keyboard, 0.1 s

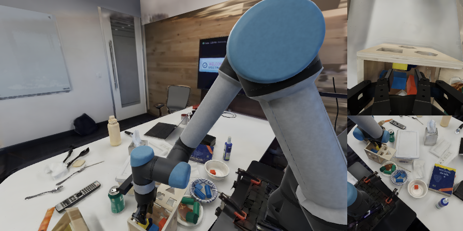R -99 566 377, 0 100 0, 39 0 92, 37. Camera 684, 0 36 93, 100 -1 0

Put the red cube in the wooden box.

> r28
